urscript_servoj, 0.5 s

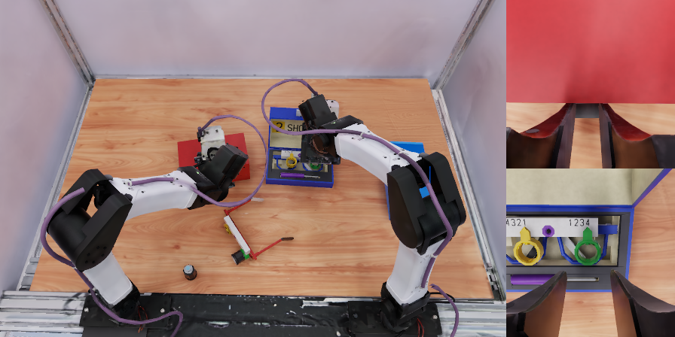R joints 26 105 75 -33 15 26, 387 -150 78, 52 -4 -85, -5 -100 1, 44. L joints -43 96 51 -7 -39 -39, 342 118 64, 77 14 -62, 18 -98 1, 22. Camera -184 -10 942, 53 3 -85, 3 -100 -2
servoj([0.4534, 1.8338, 1.3091, -0.5681, 0.2532, 0.4566]) # right
rq_move(131) # right
servoj([-0.7436, 1.6779, 0.8959, -0.1289, -0.6755, -0.6732]) # left
rq_move(195) # left

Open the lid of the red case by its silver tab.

rq_move(128) # right
servoj([-0.6859, 1.6457, 1.0586, -0.4031, -0.5656, -0.6577]) # left
rq_move(198) # left
